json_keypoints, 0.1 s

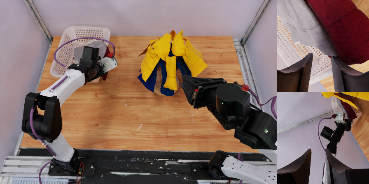R 208 -135 391, 89 34 -31, -35 6 -94, 25. L 434 267 123, 65 5 -75, -67 -43 -61, 35. Camera -161 -6 962, 50 3 -87, 3 -100 -2
{"right": {"points": [101.0, -176.1, 428.1, 215.4, -136.5, 412.0, 199.7, -133.9, 369.8]}, "left": {"points": [355.4, 260.3, 213.3, 415.7, 255.1, 106.2, 452.2, 278.4, 139.5]}}

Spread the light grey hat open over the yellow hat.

{"right": {"points": [101.1, -176.3, 427.8, 215.5, -136.7, 411.9, 199.6, -134.2, 369.3]}, "left": {"points": [373.1, 280.2, 225.7, 426.4, 269.6, 115.1, 469.4, 282.0, 148.9]}}
